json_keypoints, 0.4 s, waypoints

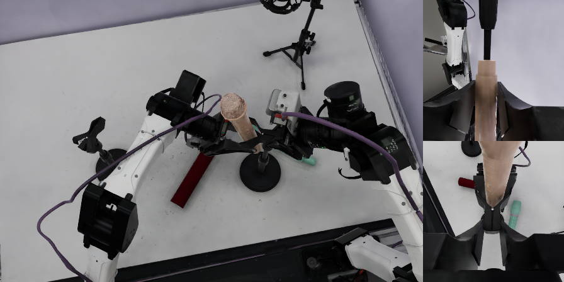R 257 -149 307, 40 71 -58, 88 -48 1, 26. L 280 -115 226, -46 -80 -39, 87 -49 -2, 32. Camera 13 27 1137, 30 -6 -95, -20 -98 0
{"right": {"points": [208.8, -235.1, 376.5, 236.5, -138.4, 307.0, 276.7, -160.4, 307.6]}, "left": {"points": [335.2, -19.4, 273.1, 302.6, -127.9, 225.7, 257.7, -102.6, 226.9]}}

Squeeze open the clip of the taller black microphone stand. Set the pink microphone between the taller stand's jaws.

{"right": {"points": [209.3, -232.4, 373.5, 232.7, -134.0, 303.1, 281.4, -161.3, 303.4]}, "left": {"points": [332.4, -21.5, 280.0, 285.3, -122.3, 233.8, 268.0, -112.3, 234.1]}}
